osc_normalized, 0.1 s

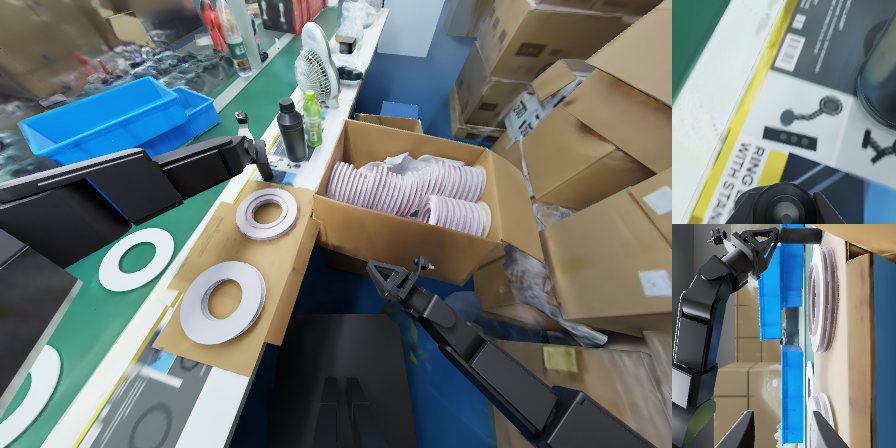R 358 -65 89, 66 75 -1, -1 0 -100, 25. L 742 287 108, 71 6 -70, 9 -100 0, 25. Base. Camera 218 25 543, 50 0 -87, 0 -100 0

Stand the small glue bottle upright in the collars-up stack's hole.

[0.000, 0.000, 0.000, 0.000, 0.000, 0.000, 0.48, -0.003, -0.001, 0.025, 0.000, 0.000, 0.000, 0.99, 0.000, 0.000, 0.000]
